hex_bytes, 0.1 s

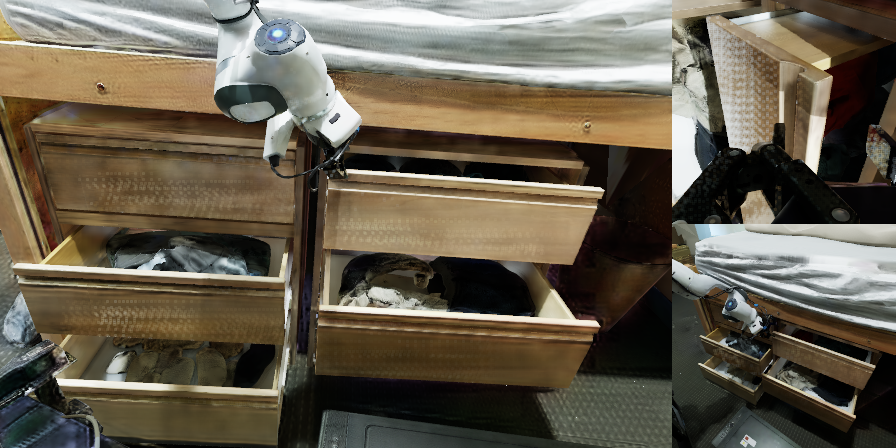R 38 322 826, 31 75 58, 1 -62 79, 62. Camera -114, 4 50 87, 100 -7 0

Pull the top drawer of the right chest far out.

8008008008008008004CB
